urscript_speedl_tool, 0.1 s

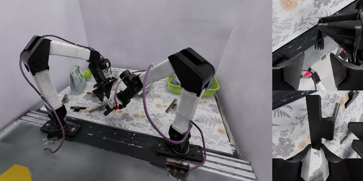R -117 493 557, -71 71 -4, -63 -60 49, 20. L -172 447 570, 45 81 -38, 75 -57 -33, 56. Camera 576, 0 57 82, 100 1 0

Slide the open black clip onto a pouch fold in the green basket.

speedl(in_tool([0.002, 0.020, -0.001, -0.06, 0.01, -0.06]), a=5) # right
rq_move(255) # right
speedl(in_tool([-0.006, 0.000, 0.001, 0.00, 0.00, 0.00]), a=5) # left
rq_move(103) # left
